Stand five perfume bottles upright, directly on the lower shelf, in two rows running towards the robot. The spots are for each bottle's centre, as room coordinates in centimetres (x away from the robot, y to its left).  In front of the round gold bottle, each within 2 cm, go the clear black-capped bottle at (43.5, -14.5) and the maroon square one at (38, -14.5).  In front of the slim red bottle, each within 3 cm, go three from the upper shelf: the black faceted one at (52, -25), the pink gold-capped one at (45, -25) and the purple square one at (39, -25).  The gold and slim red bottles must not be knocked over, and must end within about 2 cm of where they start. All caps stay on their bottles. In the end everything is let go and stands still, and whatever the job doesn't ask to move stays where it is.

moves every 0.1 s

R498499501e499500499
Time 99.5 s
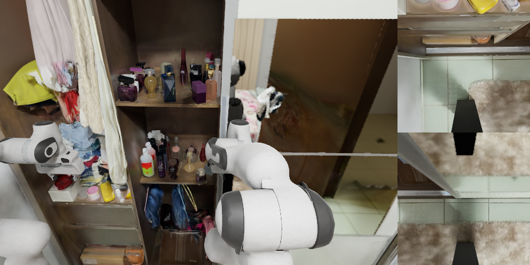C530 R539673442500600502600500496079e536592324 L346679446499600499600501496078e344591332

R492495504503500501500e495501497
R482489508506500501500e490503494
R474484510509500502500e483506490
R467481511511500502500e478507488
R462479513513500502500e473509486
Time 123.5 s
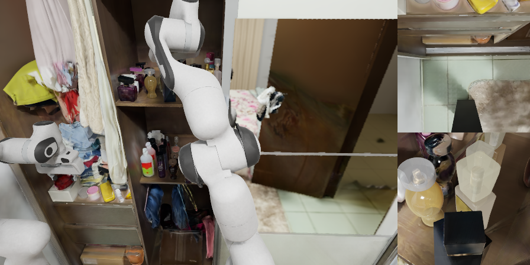C530 R471559491474582551589500546050e514589373 L346679446499600499600501496078e344591332

R487508523508501504500
R490511516504500501500
R493508512502500502500
R494511515
R495510511
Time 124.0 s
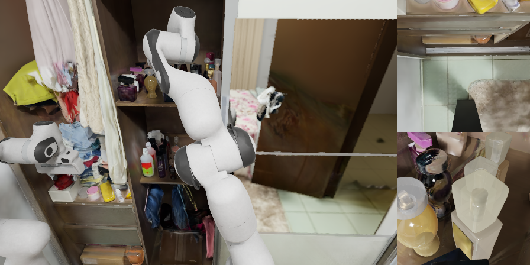C530 R467564499471578556589500545050e511590373 L346679446499600499600501496078e344591332

R495507507
R498504504501500500460
R499502503501500500460
R500499501500500500466
R500499500500500500471
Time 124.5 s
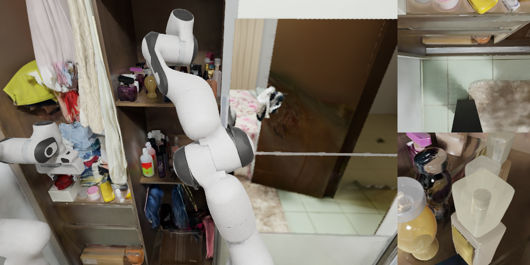C530 R466566500472578556589500545030e511590373 L346679446499600499600501496078e344591332

R500499500500500500471
R500499500500500500471
R500496500
R500493500
R500487500
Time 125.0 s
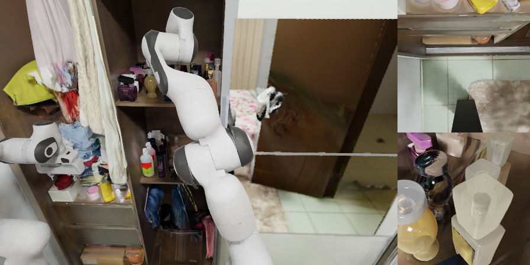C530 R466564500472578556589500545030e510590374 L346679446499600499600501496078e344591332

R500484500
R500489500
R500496500
hold
hold
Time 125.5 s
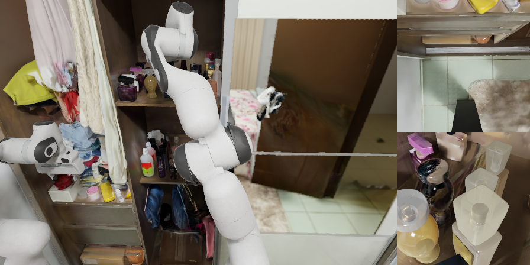C530 R466561500472578556589500545030e510591376 L346679446499600499600501496078e344591332

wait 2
R503495487501503501490
R506491474501505501490
R507493463500506500490
R509499465499507500490
R512516466500509499490
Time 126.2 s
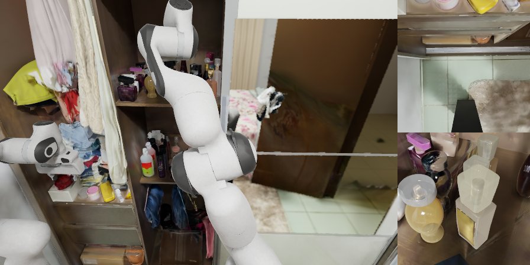C530 R469559486477578559593500536030e509590362 L346679446499600499600501496078e344591332

R512529466500509500490
R515549474501510500490
R515560482501511500490
R516568489501511500490
R514565490501510500490
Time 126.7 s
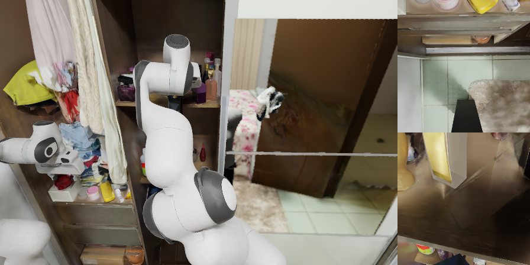C530 R476586476489578562599500517030e494600338 L346679446499600499600501496078e344591332

R514564495501509500490
R515564500501510500490
R514564510501511500490
R514562517501511500490
R514560524501510500490e486507511
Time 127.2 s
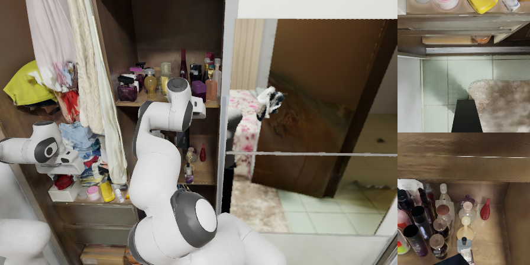C530 R483619479501578563600500498030e485609331 L346679446499600499600501496078e344591332

R514559527501510500490e486504517
R512558528500510500490
R512557529500511500490
R513556533501511500490
R512555535501511500490
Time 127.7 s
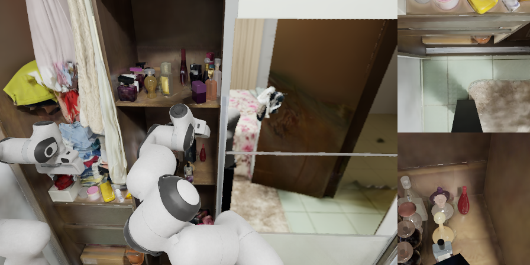C530 R491650494514577562598500478030e477613345 L346679446499600499600501496078e344591332

R511554537500511500490
R512552540500511500490
R512549543501512500490
R512548545501513499490
R511544549500514499490
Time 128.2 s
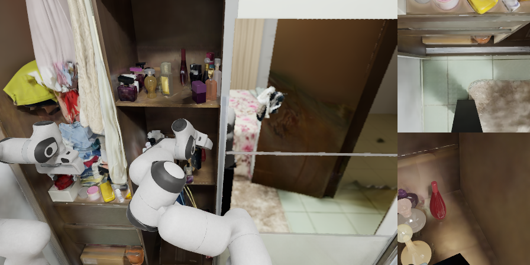C530 R498677514528577557590500456030e470623371 L346679446499600499600501496078e344591332

R510540553500515500490
R512535556500516500490
R512533557500517500490
R512534557499517499490
R512533557499516499490
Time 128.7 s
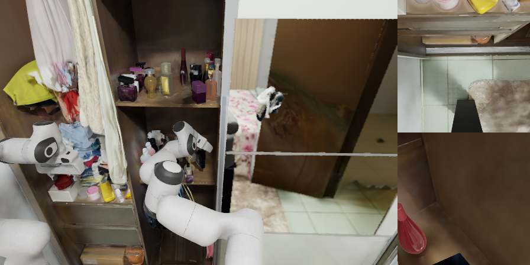C530 R506697542544577546573500431030e471647400 L346679446499600499600501496078e344591332

R512532555500514500490
R511531552500513500490
R510529540499508500490
R509527531499504499490
R505518515
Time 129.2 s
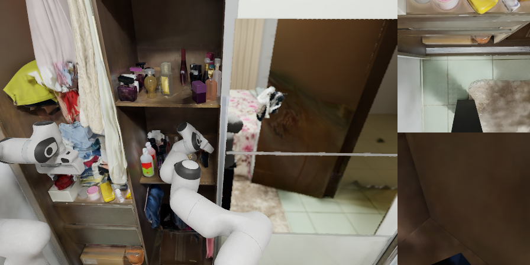C530 R513713562550577539561500421030e487663422 L346679446499600499600501496078e344591332

R500512505
R498503499
Re500494500
Re501494500
hold
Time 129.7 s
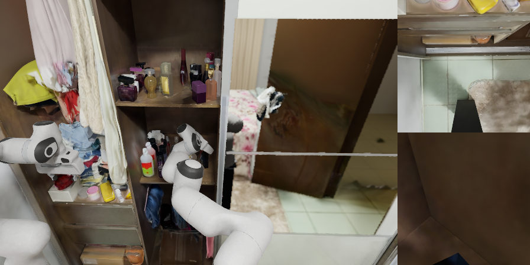C530 R513714563550577539561500421030e488664424 L346679446499600499600501496078e344591332

hold
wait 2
R500500500500500500517
R500500500500500500517
R500500500500500500517
hold
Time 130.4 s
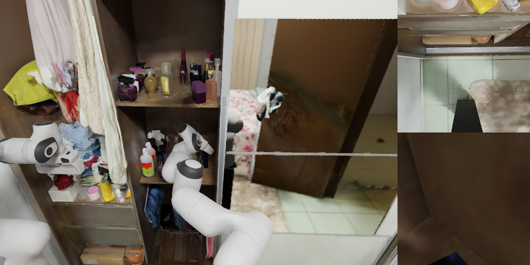C530 R513715563551577539561500421047e488663423 L346679446499600499600501496078e344591332

hold
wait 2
R493490494
R486480489
R480468479500499499500
R480464474500498498500
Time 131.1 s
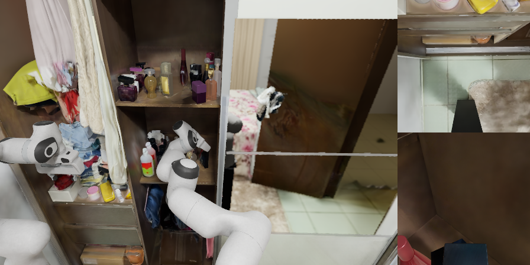C530 R506705558550577540562500422047e482658417 L346679446499600499600501496078e344591332

R483460463502496497500
R484456455504495496500
R488455445505494495500
R491457443505493494500
R495458444505492495500
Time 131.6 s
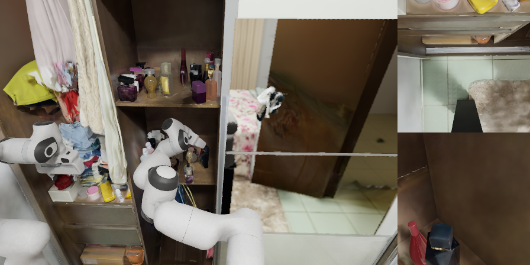C530 R498683535551569551570500429047e466645390 L346679446499600499600501496078e344591332

R497458445505492495500
R496456445504492497500
R496456445503493497500
R496455447501493499500
R496453449500493499500
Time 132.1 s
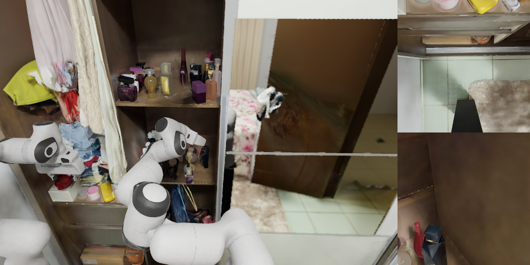C530 R494659508547564561580500440047e462635359 L346679446499600499600501496078e344591332

R496451451499493500500
R497450451499493500500
R497450452499493501500
R497450453499493501500
R497446458498495501500
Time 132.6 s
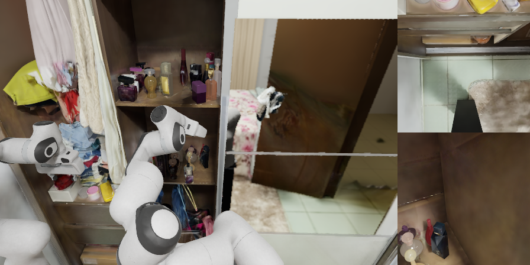C530 R491633483537565566587501451047e470626336 L346679446499600499600501496078e344591332

R498442463497498501500
R499436478494505502500
R499433492492510504500
R500436509491515504500
R501443517492516505500
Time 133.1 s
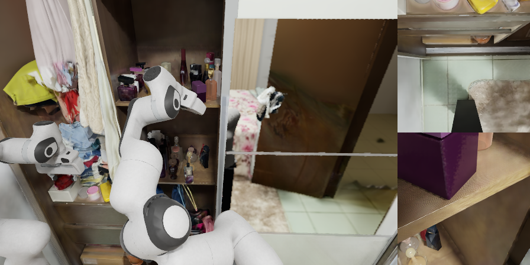C530 R492601477541574554579501439047e474618341 L346679446499600499600501496078e344591332

R499453520492516505531
R497458521493515505531
R498463522494514505519
R499466522495513504500
R498473518496511503500
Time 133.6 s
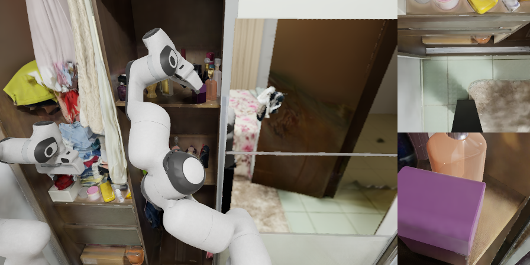C530 R492582487544583535561501421078e482607369 L346679446499600499600501496078e344591332

R498476515497509503500
R498487508498505502500
R498495503
R497501499
R498501499
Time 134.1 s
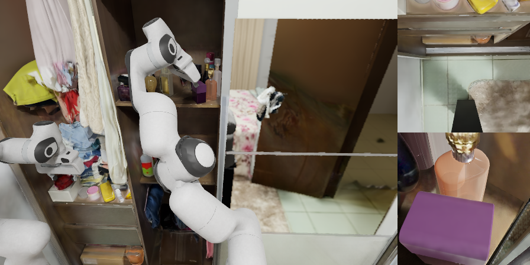C530 R491578490544585530557500418078e489604382 L346679446499600499600501496078e344591332

hold
hold
hold
hold
R504500509502506496500
R508500519504513493500
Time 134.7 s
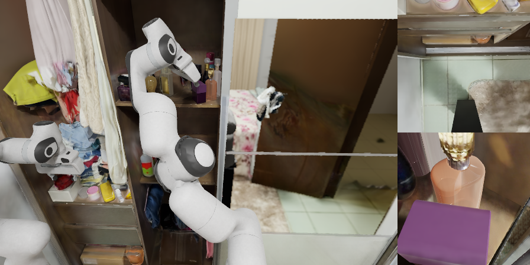C530 R493578492548582529551500414078e489605383 L346679446499600499600501496078e344591332

R510506523504513492500
R509509518502510494500
R508511508502506498500
R509512505501504499500
R509510504
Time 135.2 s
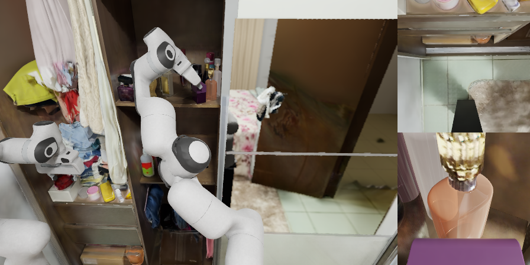C530 R499583499558577524539500408078e488610392 L346679446499600499600501496078e344591332

R505507502
R504505501
R504505501500500500460
R502503501500500500460
R499500499500500500460
